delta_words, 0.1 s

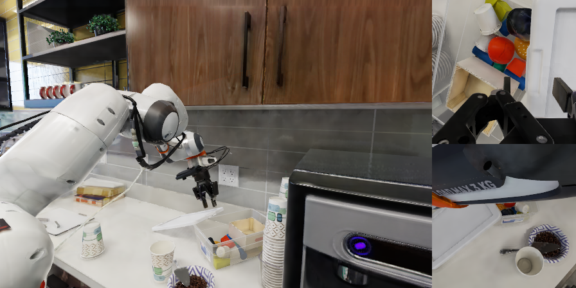R -20 367 904, 31 92 -26, -71 40 57, 50. Camera 548, 0 11 99, 100 -2 0

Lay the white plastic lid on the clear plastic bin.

R down 1 tipaway 0 open 1
